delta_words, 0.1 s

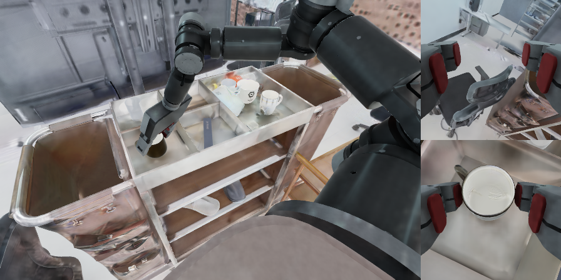R -206 532 519, -40 87 30, 61 0 79, 92. L -592 243 -187, -66 35 66, 58 -33 75, 106. Base. Head -45 45. Camera 952, 0 71 71, 100 -1 0

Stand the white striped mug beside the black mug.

R tipaway 0 close 2 L tipaway 0 B500500500 E500500
